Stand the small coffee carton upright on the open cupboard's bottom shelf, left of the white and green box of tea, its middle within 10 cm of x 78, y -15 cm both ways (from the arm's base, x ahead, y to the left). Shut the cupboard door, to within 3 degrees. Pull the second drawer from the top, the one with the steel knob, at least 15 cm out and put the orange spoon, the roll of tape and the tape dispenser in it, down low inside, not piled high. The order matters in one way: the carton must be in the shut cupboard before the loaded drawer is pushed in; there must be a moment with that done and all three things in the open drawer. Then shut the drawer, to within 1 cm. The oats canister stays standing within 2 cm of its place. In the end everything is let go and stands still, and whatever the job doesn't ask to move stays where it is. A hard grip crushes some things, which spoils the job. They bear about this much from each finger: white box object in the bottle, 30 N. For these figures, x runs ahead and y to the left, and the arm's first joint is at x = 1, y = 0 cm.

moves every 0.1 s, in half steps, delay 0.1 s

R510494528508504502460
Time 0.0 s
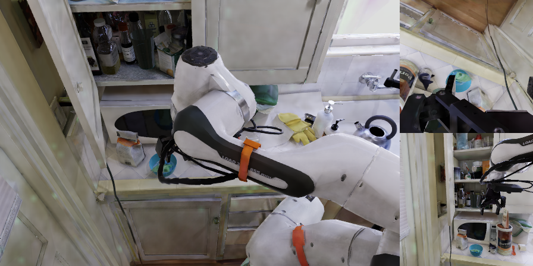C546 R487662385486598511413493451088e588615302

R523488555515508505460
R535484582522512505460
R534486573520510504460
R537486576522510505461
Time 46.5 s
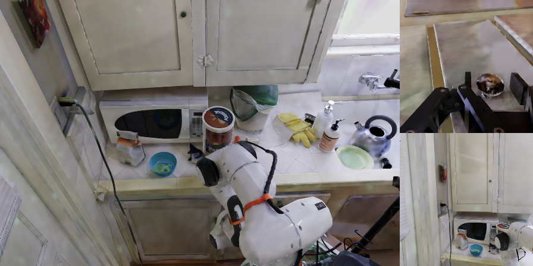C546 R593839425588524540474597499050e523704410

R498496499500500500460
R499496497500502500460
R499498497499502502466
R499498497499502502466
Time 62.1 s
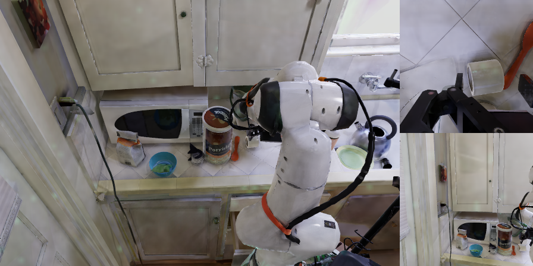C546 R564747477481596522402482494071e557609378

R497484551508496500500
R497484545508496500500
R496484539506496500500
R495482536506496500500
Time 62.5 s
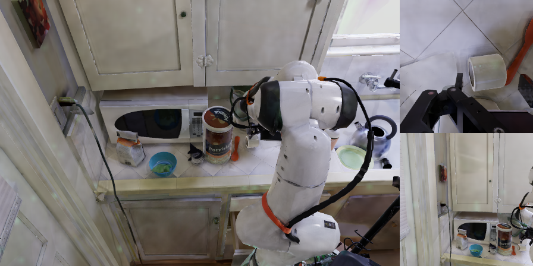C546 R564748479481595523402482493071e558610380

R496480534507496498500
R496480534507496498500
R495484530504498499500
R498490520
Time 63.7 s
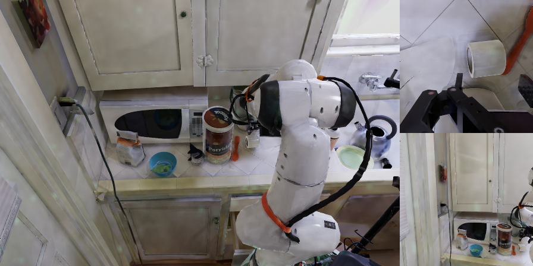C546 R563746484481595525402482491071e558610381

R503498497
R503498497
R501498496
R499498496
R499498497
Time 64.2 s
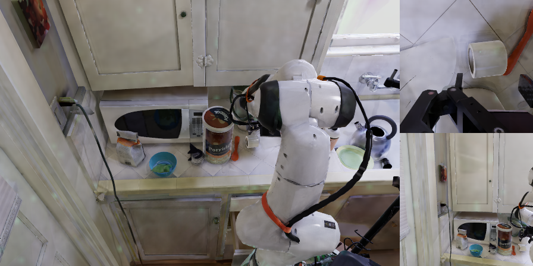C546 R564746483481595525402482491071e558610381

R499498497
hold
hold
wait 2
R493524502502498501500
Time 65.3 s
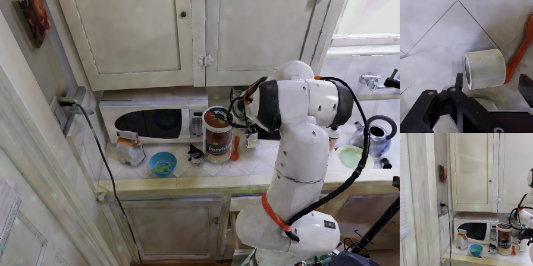C546 R561752482480595523402482492071e558612384

R499546525506498500500
R501542525506498500500
R503538524508498500500
R503536524508498500500
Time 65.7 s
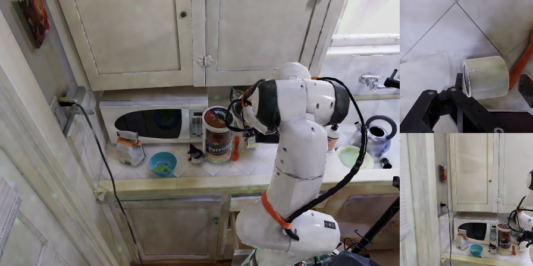C546 R560757483480595523402482491071e558615388

R504534522506498500500
R504532522506498500500
R504530522506498500500
R504524520506498500500
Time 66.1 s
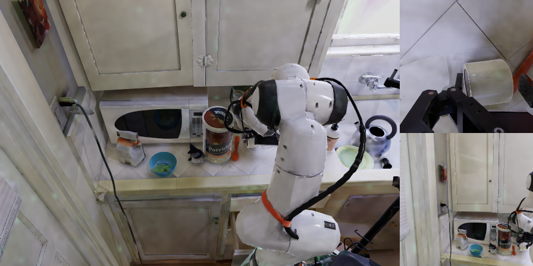C546 R560760483480595523402482491071e558616390

R505518518506500500500
R505514516506500500500
R505512516506500500500
R505512516506500500500
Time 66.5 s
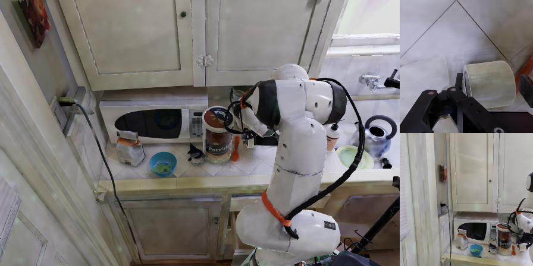C546 R559761483480595523402482491071e559617391

R505512516506500500500
R504512514
R503510509
R503506505
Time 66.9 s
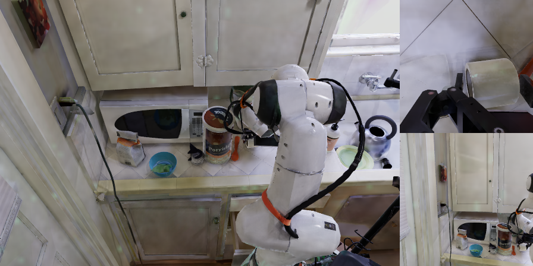C546 R560762485481595525402482491071e559618392

hold
hold
R498496499
R499496497
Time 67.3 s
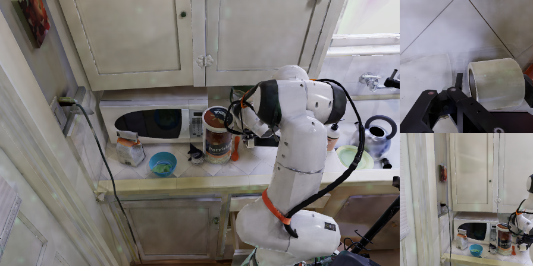C546 R560762486480595526402482490071e560619393

R499496497
R501496498
R501496498
R501496498
R501496498
R501496498
R501496498
R501496498
R501496498
R501498496
R499498496
R499500496
R499500496499500502460
R499500496499500502460
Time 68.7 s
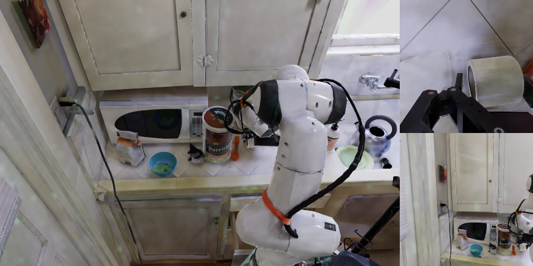C546 R560762486481595526402482490069e560619393

R499500496499500502460
R499500496499500502460
R499500496499498502460
R497500495499498502460
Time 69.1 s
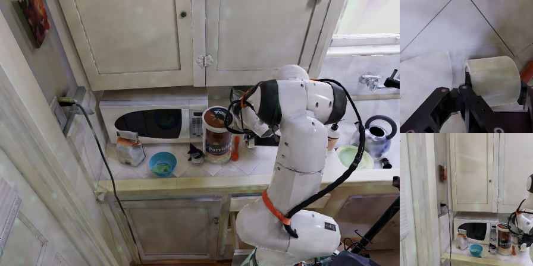C546 R560762486481595526402482491051e560619392

R497500495499498502460
R497500497
hold
hold
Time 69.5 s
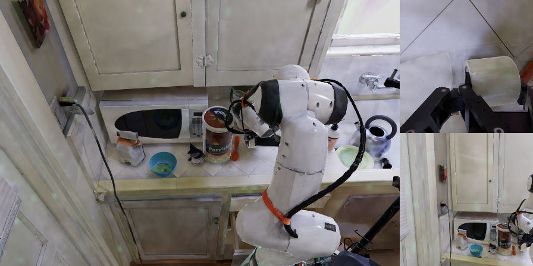C546 R560762486480595526402482490051e560619392

hold
R506468495
R512434489
R521404486
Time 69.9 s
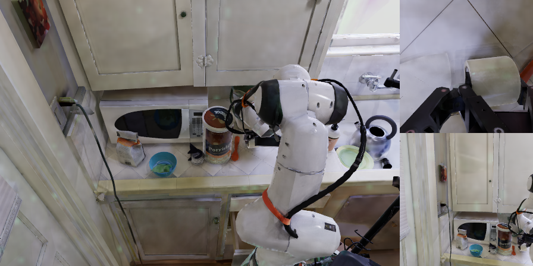C546 R560760485479594525402481489051e560617390

R529382482
R524408482
R517442484497504495490
R510476488497506495490
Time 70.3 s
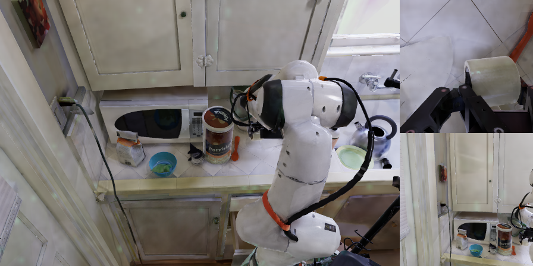C546 R563746484478594526403480487051e559611382

R506498494497506497490
R505504497497504497490
R506504502497504497490
R506502506
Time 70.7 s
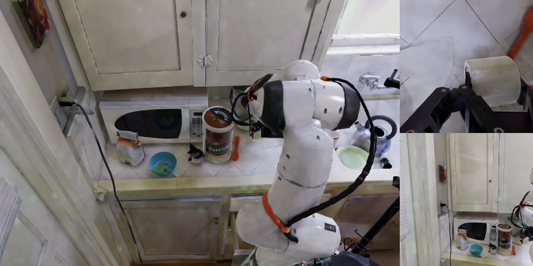C546 R563745482478594525403481488051e559610380

R504500508
R502500507
R500500508
R500500508
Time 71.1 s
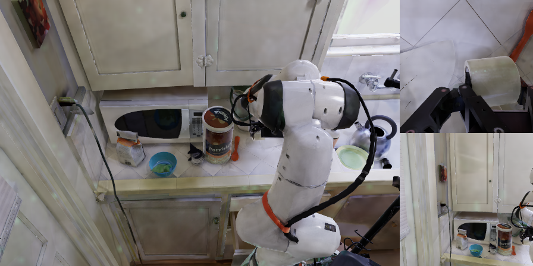C546 R564745482480595525402482490051e559610380

R500500508
R500500506
R501502504
R501502503
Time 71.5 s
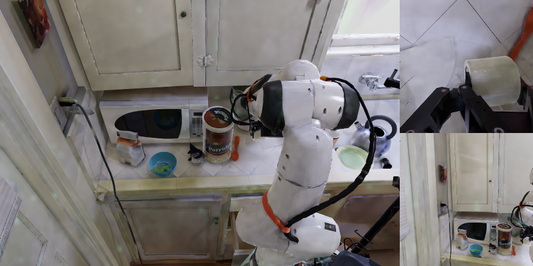C546 R563745483480595525402482490051e559610380

R501504503
R499504502
hold
hold
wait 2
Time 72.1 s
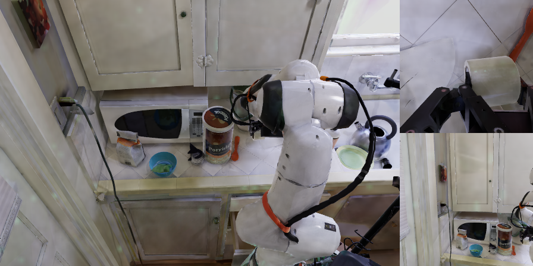C546 R563745483480595525402482490051e559610380

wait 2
R497496470498500499490
R496494440494500498490
R492492410492502498490
R492486410492502498490
R492478397492502498490
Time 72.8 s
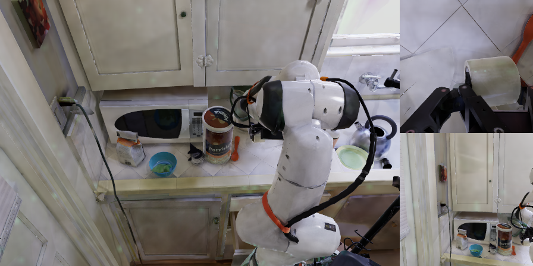C546 R563747477480595522402482491051e558609378

R490474390493502496490
R489474379490502497490
R491476395492502498490
R488476391492504498490
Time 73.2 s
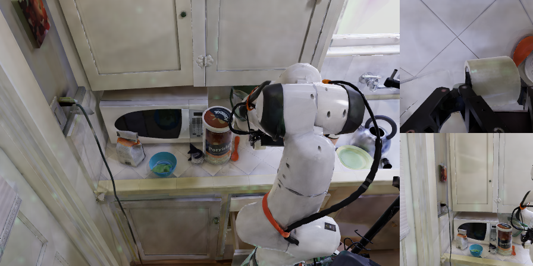C546 R562746465482597519402483492051e557605370

R484478388490504497490
R481480379489506496490
R483482394490504497490
R474486396487510496490
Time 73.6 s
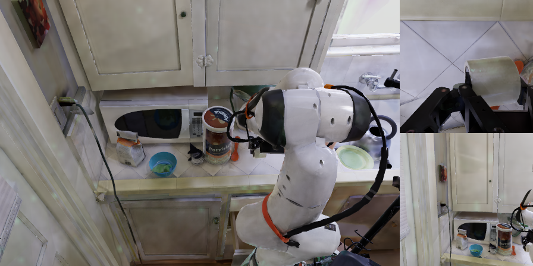C546 R560745453484598514401484494051e555602361

R464490394485516495490
R454494392481520494490
R459494410485516493490
R453496414483520493490
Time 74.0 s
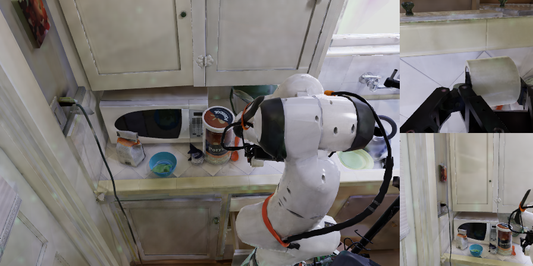C546 R555745441487599507401486503051e553600354

R449500415480526492490
R448504419480528492490
R444510418476530488490
R443516415474532488490
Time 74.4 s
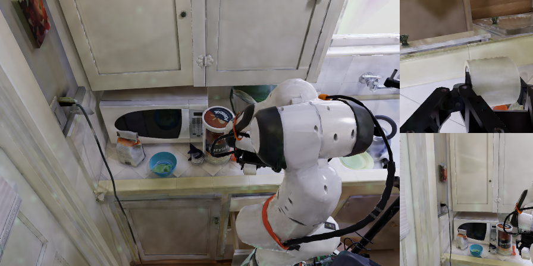C546 R547746432491600499402491516051e550600350

R452516424478530489490
R457528424477530493490
R464540420476532495490
R470546422476532495490
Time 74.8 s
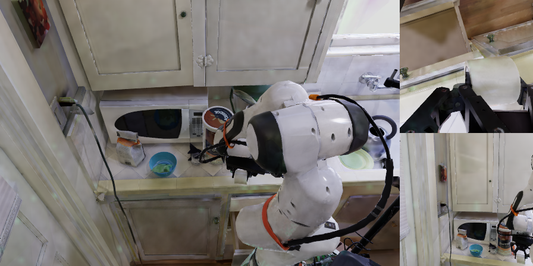C546 R539749423494599489405497531051e548600350

R478562424477530499490
R485574426479528502490
R491584428479530506490
R494572444484524505490
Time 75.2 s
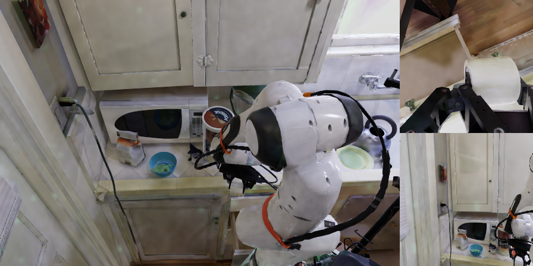C546 R536758414492598480410502544051e548601356

R501578448487522507490
R509582452490522505490
R515590450489524507490
R516578455490520505490
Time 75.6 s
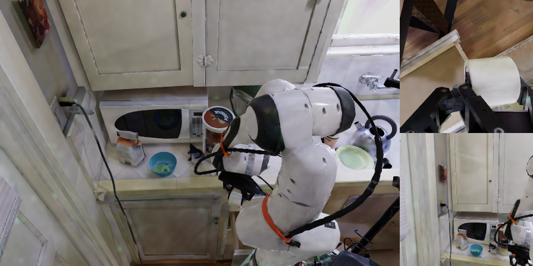C546 R536768408488596475415503553052e550604367

R523582461495518503490
R529586467499516497490
R533594468502518494490
R528580469499514496490
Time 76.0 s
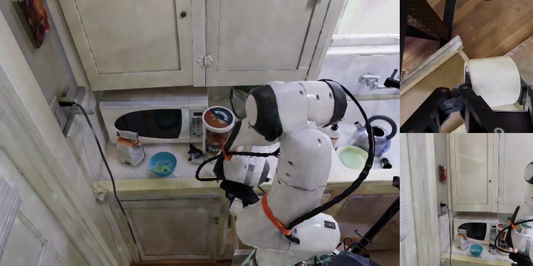C546 R539779404487596476420504560052e552610380

R534584473504516489490
R539586481508516481490
R543592488512518476490
R544598493514518469490
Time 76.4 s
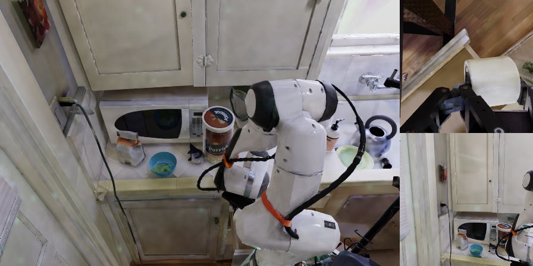C546 R544790402492598480425507565052e552620394

R545600495518518464490
R539582497514514467490
R540582498515512465490
R549584505518512464490e422626564
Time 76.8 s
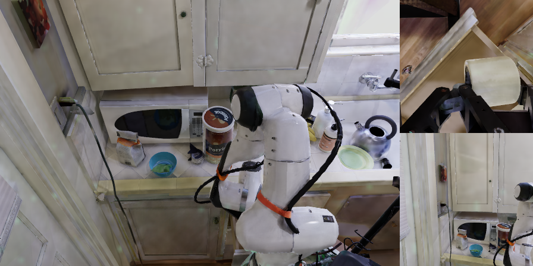C546 R549803402506599488431513571052e545634405

R548574507517512465490e430616550
R555580505514510467490
R562584503511506466490
R570586505511506464490e405634517
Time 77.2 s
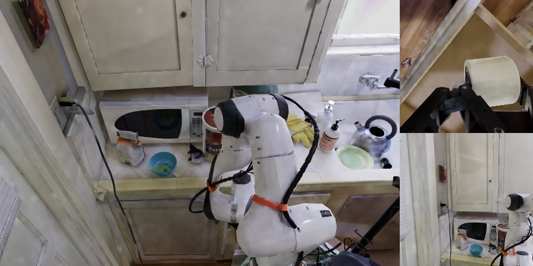C546 R554813404521598495437517575052e534650411

R558568503509504471490
R557566505506500473490
R561566504504498474490
R570572509504498474490
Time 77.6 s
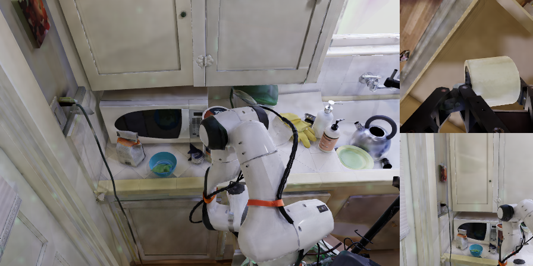C546 R562823405533594498439523576052e524665413

R561560506503500478490
R563566501498498480490e442594478
R563568499495496482490e443592474
R563566501493496483490
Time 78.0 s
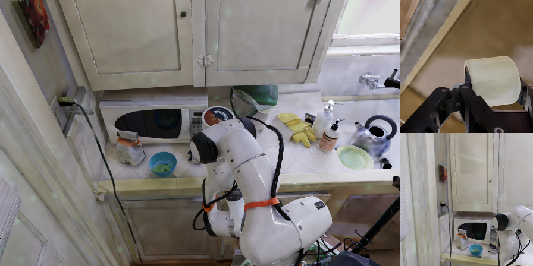C546 R570833407541591499440528575052e517678411

R557560499495494484490
R547556496495496490490
R538548491495498494490
R533540489494500498490
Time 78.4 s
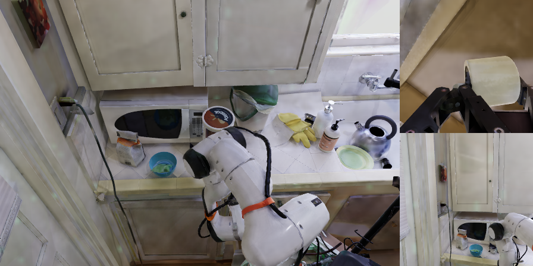C546 R576841408547588499439533572052e512688408

R526532489494502500490
R523526488493502502490
R519522487493504502490
R519520485493504502490
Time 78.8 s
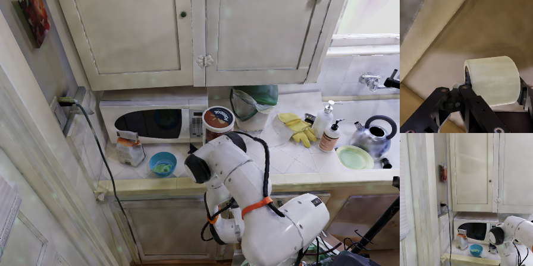C546 R579845408547588498438534571052e513693408

R519520485493502502490
R519518485493502502490
R515514484495502503490
R514508483495502503490
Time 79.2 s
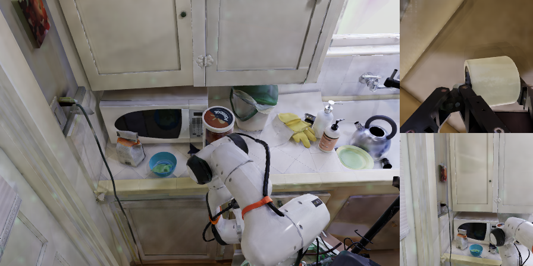C546 R580848408546589498438535570052e515695409

R511504485
R509500486
R506498487e507496504
R506498487
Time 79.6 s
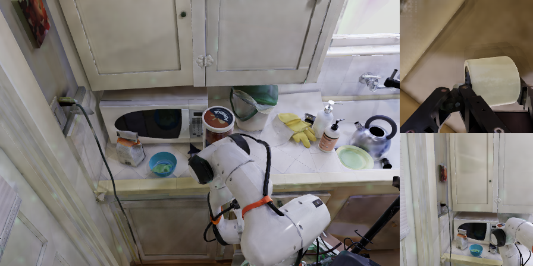C546 R580849408546589497437535570052e516696409

R509496486
R509494486
R505494489
R500494494
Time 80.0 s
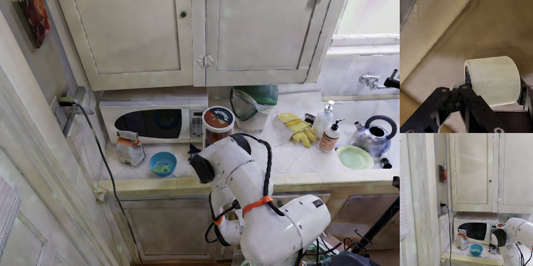C546 R582849407546589496438535570051e517696410

R496496499
R496496501
R497496503
R497496503
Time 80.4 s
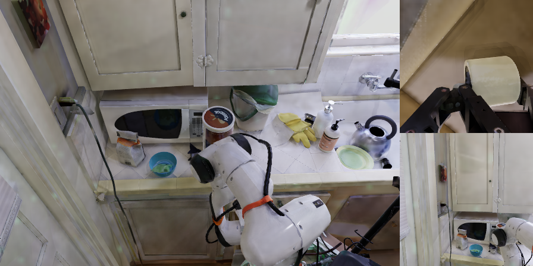C546 R582849406545589496438535570051e517696410

R497496503
R497496501
R498496499
hold
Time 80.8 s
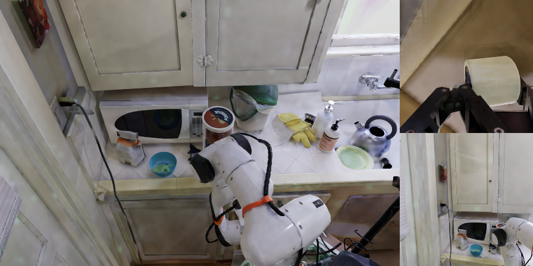C546 R581849407545589496438535570051e517695410

R500498500500500500515
R500500500500500500515
R500500500500500500515
R500500500500500500510
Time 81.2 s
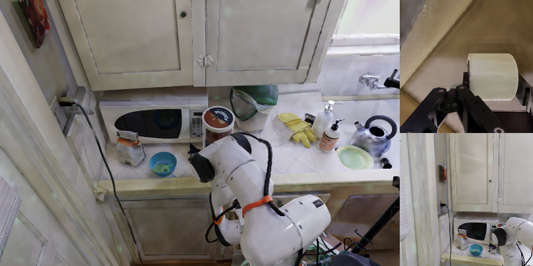C546 R581848406545589495438535570065e517695410

hold
hold
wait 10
R479456502506504495500
R460412502511506491500
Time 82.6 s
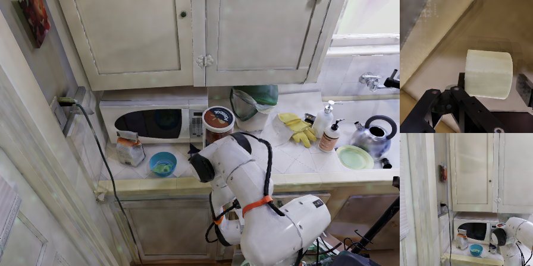C546 R581848407545589496438535571066e515692409

R432376498509508499500
R411352491506508508500
R429382486501508511500
R459418483497508510500
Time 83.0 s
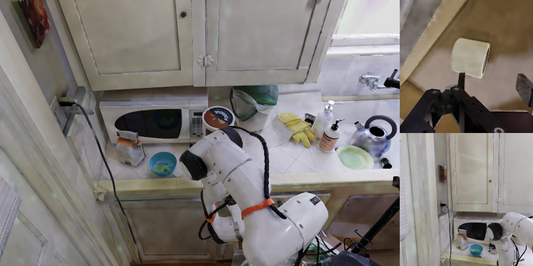C546 R570833408545589499439531573066e509682406

R490452486496508505500
R504480489497506501500
R507494490
R507500492
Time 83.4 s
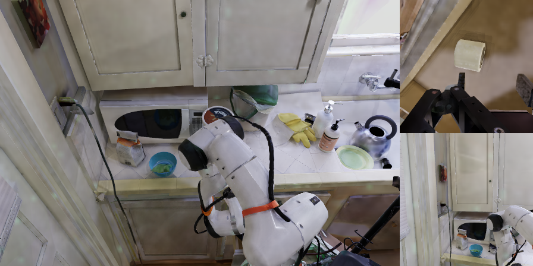C546 R569827407543590497441531574066e509672406

R506502495
hold
hold
R498502506
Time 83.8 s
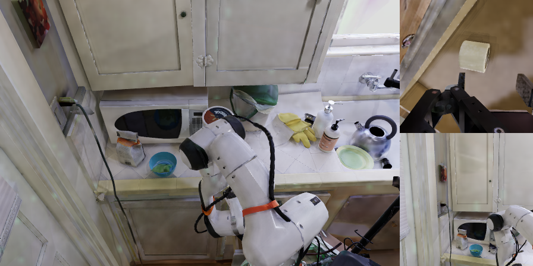C546 R570827405543590496442531575066e510672406

R496502507
R495502509
R496500507
R499500504
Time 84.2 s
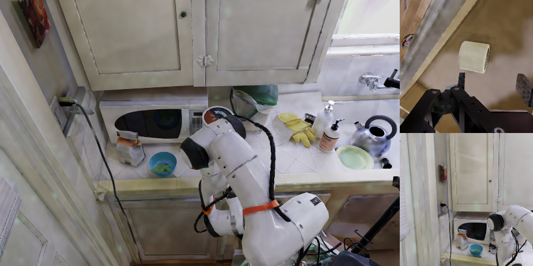C546 R569827406543590496441531575066e510672407

hold
R472460496496498511460
R444420491493500523460
R422384482486498538460
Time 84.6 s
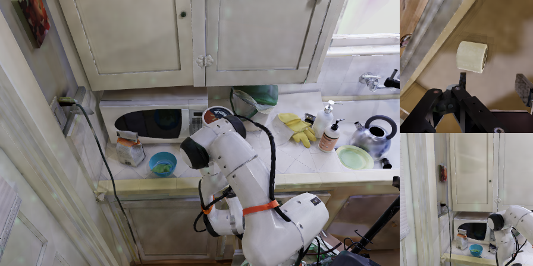C546 R567826406541591496440530574054e513666407

R410356478479496546460
R415348471473494552460
R423350464468492555465
R428352463468490555473
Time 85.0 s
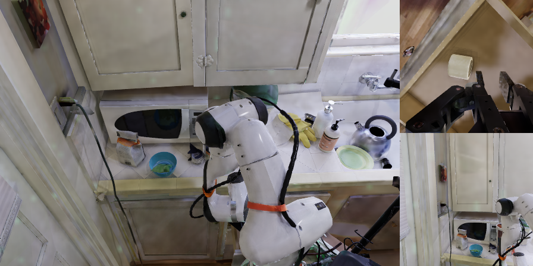C546 R554810405520597488432523570017e528644405

R430354462469490553483
R432346475474490549492
R435336486479490546500
R445332508489494534500
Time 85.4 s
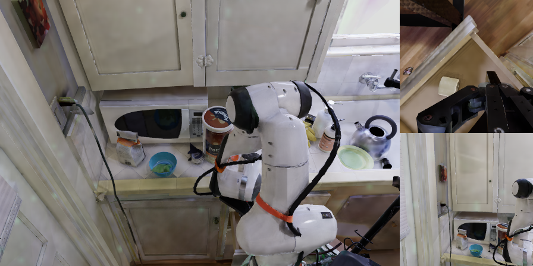C546 R543791405494597475425512565000e545621393

R457330524499496525500
R472334542505502516500
R480340550511504512500
R500360561516508517500
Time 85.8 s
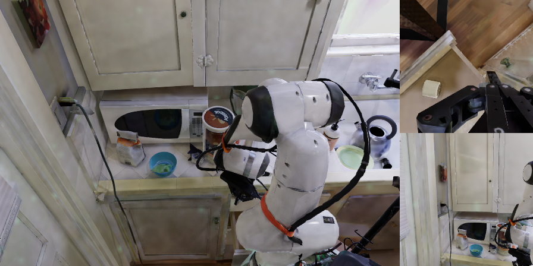C546 R537768414482596479424500565000e550606371

R518378570519514525500
R537412570521516534500
R548440569521516540500
R538470547513512531500
